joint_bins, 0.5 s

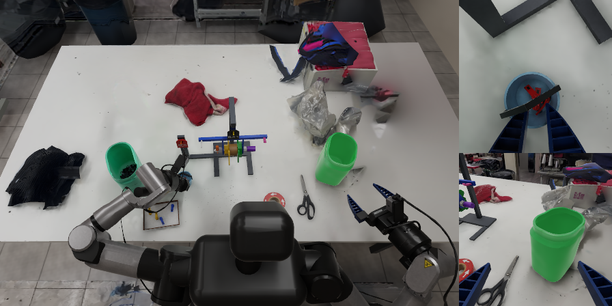R joints 34 -40 -86 -125 55 -77 55, 244 -418 245, 90 35 -28, 37 -93 2, 102. L joints -34 90 -17 -129 -99 -71 -116, 389 251 55, 42 -20 -88, -42 -91 0, 20. Camera -125 43 1157, 51 0 -86, -1 -100 -1

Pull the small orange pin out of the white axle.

128 128 128 128 128 128 128 255 164 177 167 117 169 155 135 49
